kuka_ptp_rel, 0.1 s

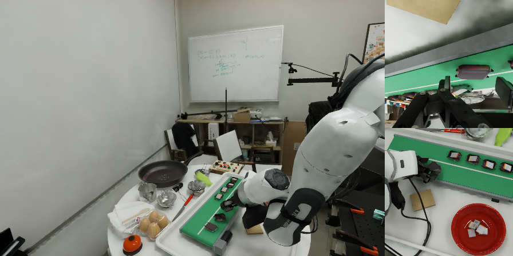R joints 61 63 -37 -126 38 199 41, 605 54 72, 60 -38 -71, 54 84 0, 64. Camera 331 745 604, 53 -81 -24, -84 -54 -4

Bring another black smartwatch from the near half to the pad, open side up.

PTP_REL {A1 0.03, A2 0.02, A3 -0.01, A4 0.01, A5 0.06, A6 -0.01, A7 -0.02}
GRIP(63.6)
